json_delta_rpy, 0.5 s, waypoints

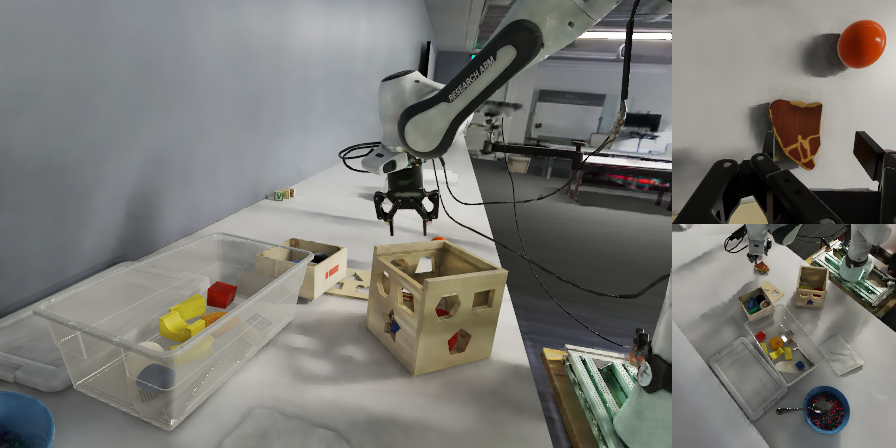R 424 -313 80, -16 -24 -96, -99 0 16, 70. Camera 365 607 357, 23 -93 -29, -96 -26 8

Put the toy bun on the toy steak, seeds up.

{"arm": {"position": {"x": 94.0, "y": 158.6, "z": 33.9}, "rotation": {"roll": 6.1, "pitch": -2.4, "yaw": -33.3}, "grip": 0.91}}
